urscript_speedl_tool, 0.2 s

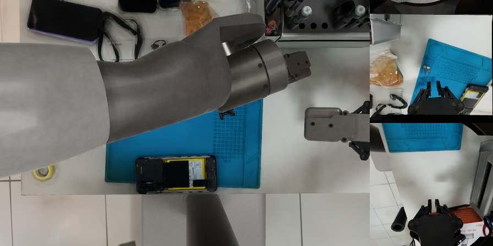R 275 511 -14, -5 100 1, 4 -1 100, 10. L 54 578 48, -1 100 -1, 33 0 -94, 15. Camera 618, -1 100 -1, 100 1 0

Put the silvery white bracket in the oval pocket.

speedl(in_tool([0.000, 0.000, 0.000, 0.00, 0.00, 0.00]), a=5) # right
rq_move(219) # right
speedl(in_tool([-0.089, 0.017, -0.022, 0.01, 0.01, -0.68]), a=5) # left
rq_move(210) # left
